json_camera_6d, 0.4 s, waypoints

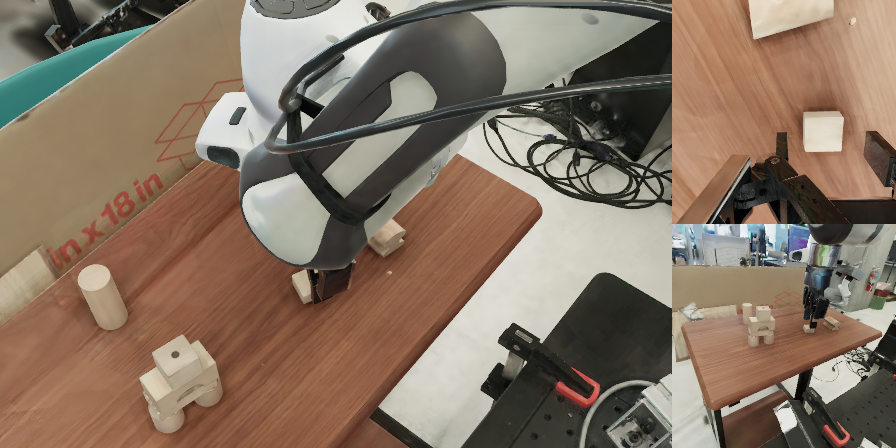R -28 46 866, 0 61 80, 44 72 -55, 60. Camera 749, 0 -61 -79
{"arm": {"position": [-0.028, 0.046, 0.866], "rotation": [0.900, -0.346, 0.265, 0.436, 0.716, -0.545], "gripper": 0.060}}

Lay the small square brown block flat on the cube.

{"arm": {"position": [-0.026, 0.059, 0.881], "rotation": [0.901, -0.346, 0.262, 0.434, 0.715, -0.548], "gripper": 0.060}}
